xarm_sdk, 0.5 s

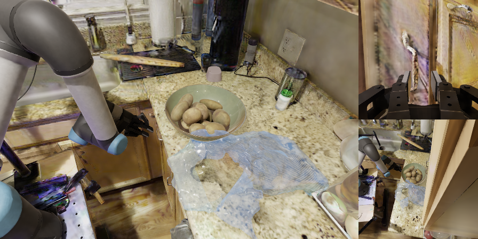R 454 266 -92, 65 -29 -70, -69 17 -70, 26. Camera 259 -353 606, 36 62 -70, 86 -50 0
arm.set_servo_cartesian([453.7, 266.4, -91.7, -135.0, -5.1, -108.6])
arm.set_gripper_position(260)

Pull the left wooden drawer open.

arm.set_servo_cartesian([485.7, 258.0, -114.9, -129.5, -6.1, -111.1])
arm.set_gripper_position(259)
